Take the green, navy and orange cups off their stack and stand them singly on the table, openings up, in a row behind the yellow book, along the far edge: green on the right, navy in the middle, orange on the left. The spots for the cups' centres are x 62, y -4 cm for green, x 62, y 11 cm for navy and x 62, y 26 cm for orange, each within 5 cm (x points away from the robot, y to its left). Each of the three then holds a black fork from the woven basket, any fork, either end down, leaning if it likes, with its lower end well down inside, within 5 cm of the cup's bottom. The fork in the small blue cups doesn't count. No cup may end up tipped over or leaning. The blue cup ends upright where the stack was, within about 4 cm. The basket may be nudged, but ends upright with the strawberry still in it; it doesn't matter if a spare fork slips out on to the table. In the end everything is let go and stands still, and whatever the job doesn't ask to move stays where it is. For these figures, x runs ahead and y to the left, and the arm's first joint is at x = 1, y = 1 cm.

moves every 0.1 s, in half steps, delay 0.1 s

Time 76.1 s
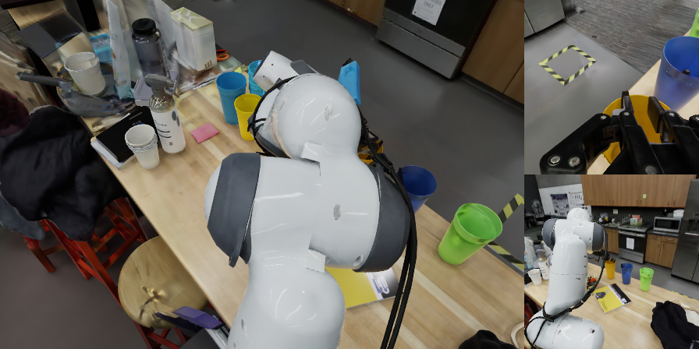C551 R573662408581557487484500401023e514581305

R496464501
R492430503
R489402500
R465374493497500506500
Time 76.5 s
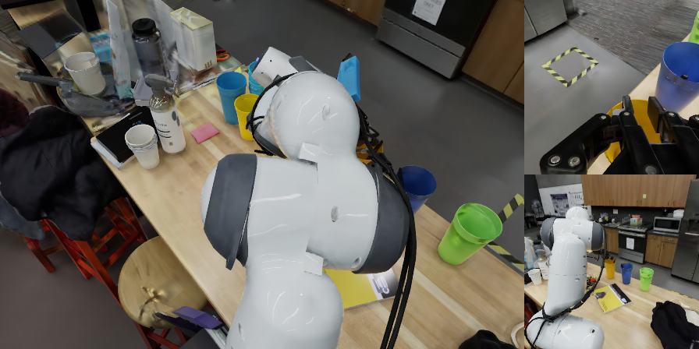C551 R572656409583555489486502401023e512579303

R440360484497500511500
R395404467499496524500
R359452452500490534500
R338506437503488540500
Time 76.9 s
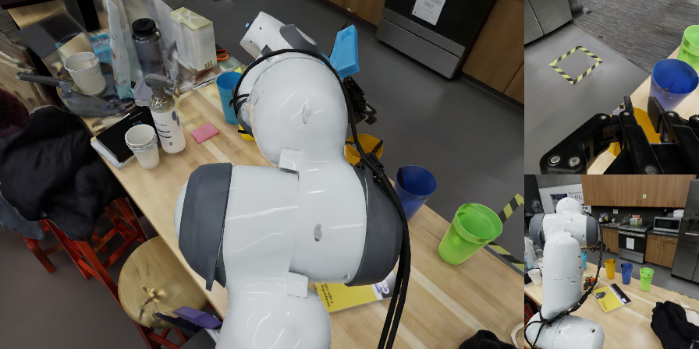C551 R561639408578562492487504401023e506573295

R334540430505484541500
R338560425506482542500
R345568424506482542500
R351572424508480544500
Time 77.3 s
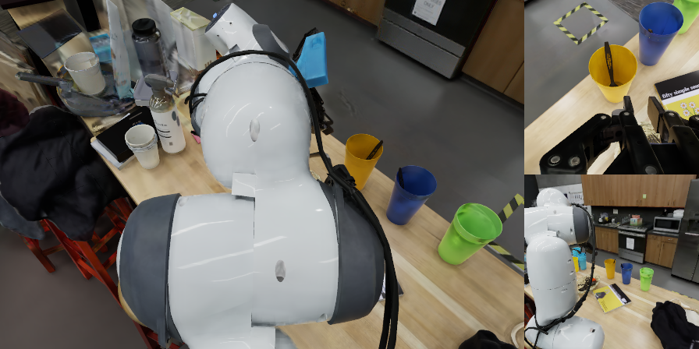C551 R535646400562578501493507400023e498568283

R352574425508480544500
R354578427509480545500
R352582428510478544500
R356584432510478544500
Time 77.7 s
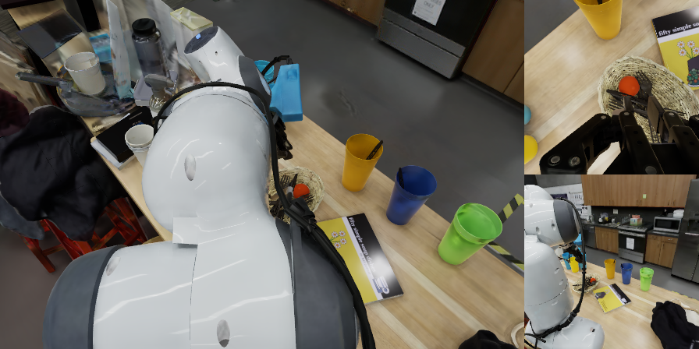C551 R511659392541591511500512401023e491565270

R361586434512478542500
R389584445509482537500
R415582456507484530500
R447568471504488518500
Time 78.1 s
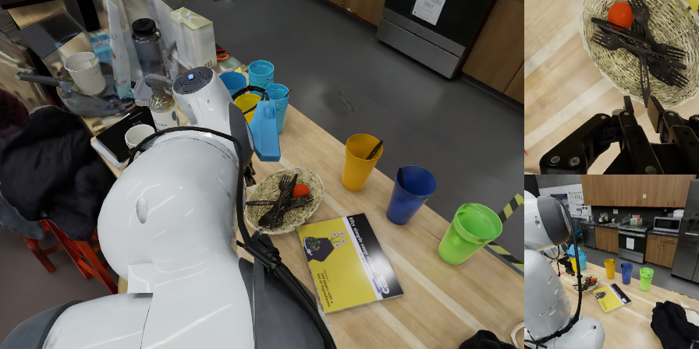C551 R493672384521596520505519402023e487564263

R472556483502492510500
R484534493500494506500
R486518500499496504500
R486508503499496504500
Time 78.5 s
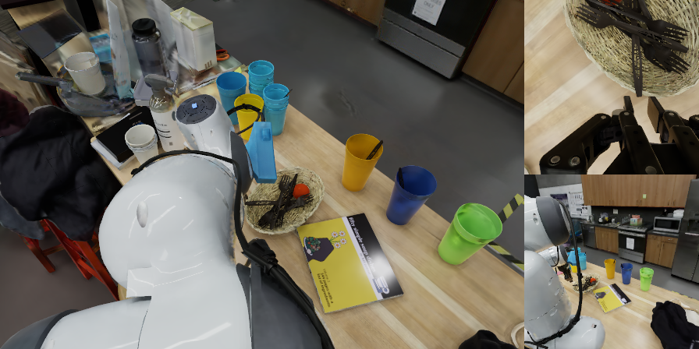C551 R491678381517596522506521402023e487564262

R487504504497496503500
R487504504496496504500
R487504504496496504500
R487504504497496503500
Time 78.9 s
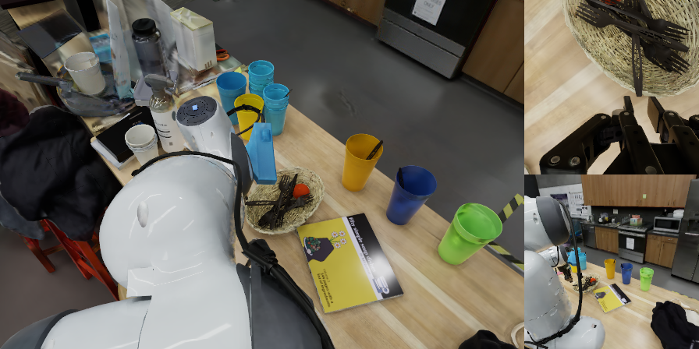C551 R490679381517596522506521402023e487564262

R490502504
R492500506
R493500504
R496500504
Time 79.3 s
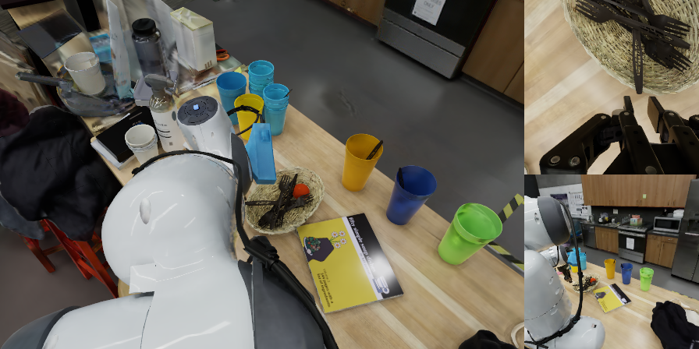C551 R489679382515596522507521402023e487564263

hold
hold
hold
R503498497
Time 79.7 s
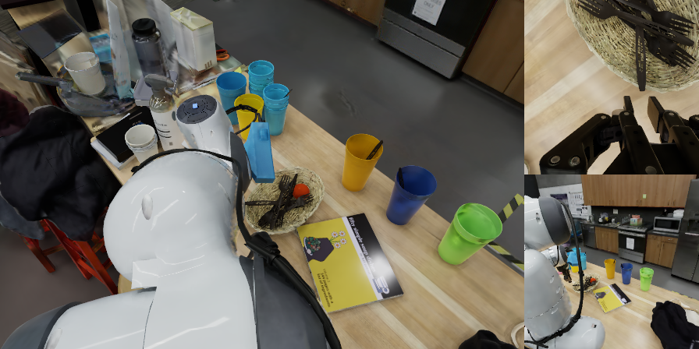C551 R488679382515597521508520402023e488564263

R503498497
R504498499
R506498497
R504498499
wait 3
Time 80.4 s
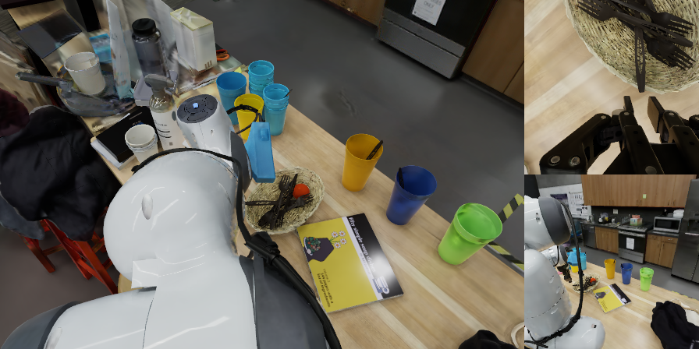C551 R489679382515597521507520402023e488564264

R516508498500498500500
R530518501500496500500
R552536504500492500500
R568552505500488500500
R559562508501488501500
R547564509503490500500
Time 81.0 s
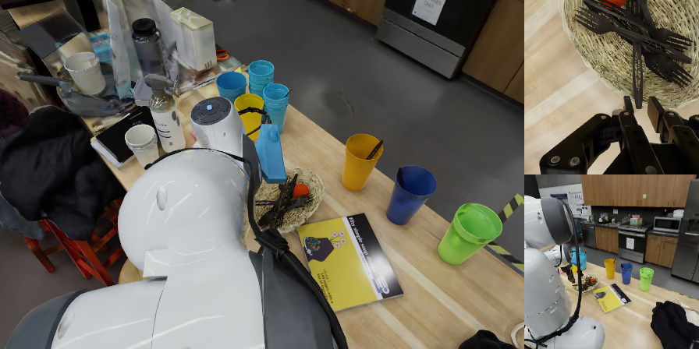C551 R497683382515597520510519402023e489564266

R524556510503492500500
R511546508504494499500
R504534507504496499500
R503526506
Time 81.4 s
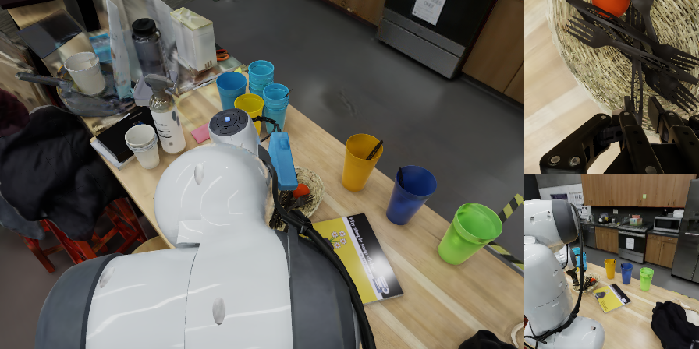C551 R500690383514597520513518402023e492565271

R503520506
R501516504
R501514504
R503512503
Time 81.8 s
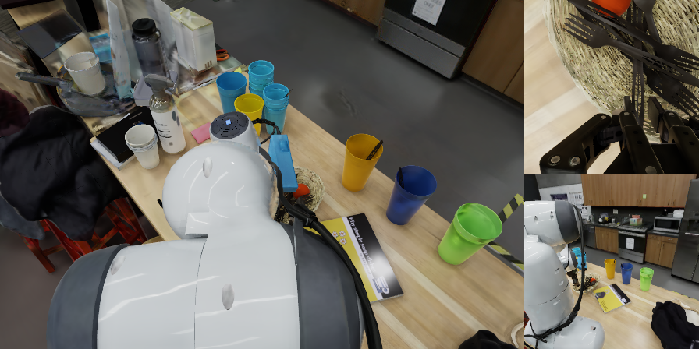C551 R500691383514597520513518402023e493565273

R503512503
R503510503
R503510503506500500477
R503510500503500500477
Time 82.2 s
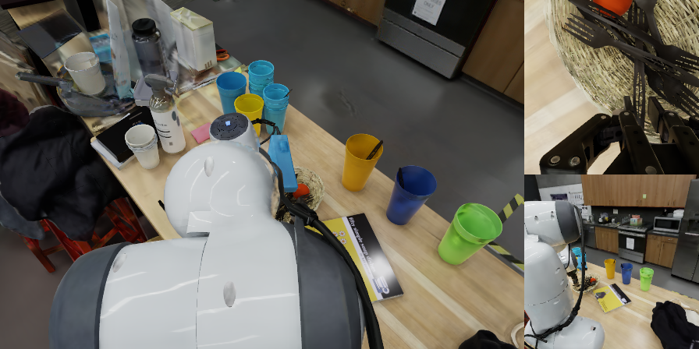C551 R500692384514597521513519403020e493565273

R503508500503500500481
R501506499500500500489
R499496499499500507489
R496486496496500516489
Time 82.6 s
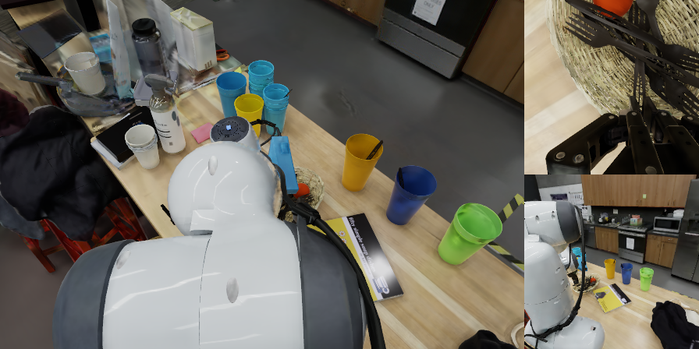C551 R500692384514596522513520403011e493565273

R489468494493500530490
R482450493492498540490
R457436489489496543490
R435426487489494543490
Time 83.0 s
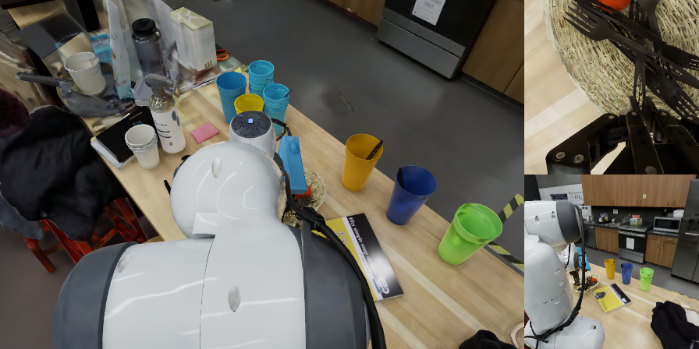C551 R500689384499598519507520402011e494565271

R431398488489494548490
R438374489491492552490
R458360495492492554490
R473358499495492551490
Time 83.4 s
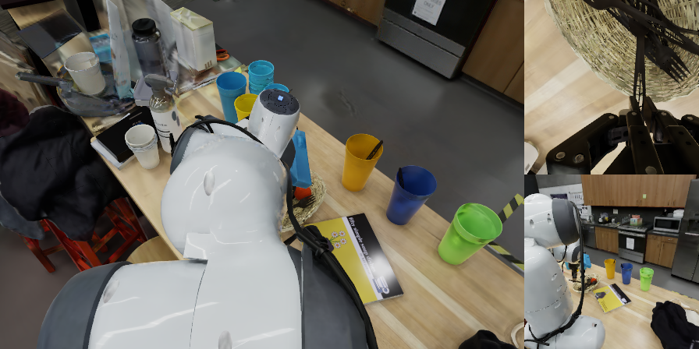C551 R494676382477596514503514401011e493564267

R476384502498492542490
R475408503499492535490
R470440502499492524490
R470460502500492517490
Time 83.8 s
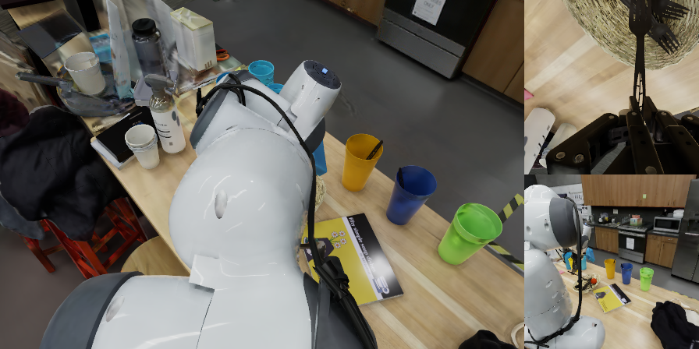C551 R495664382463592512500513401011e494564264

R470472502502492513490
R473476502503492511490
R473476502503492511490
R473476502504492510490
